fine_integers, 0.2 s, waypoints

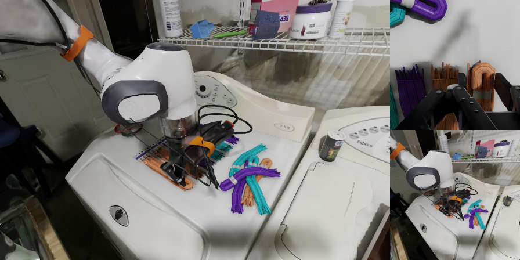R 437 -205 33, 1 0 -100, -100 3 -1, 43. Camera 194 -488 446, 59 58 -57, 66 -75 -8
43656,-20500,3337,-21806,22509,-124,4259

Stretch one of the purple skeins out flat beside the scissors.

45632,-22758,8337,-14317,28378,-434,4327
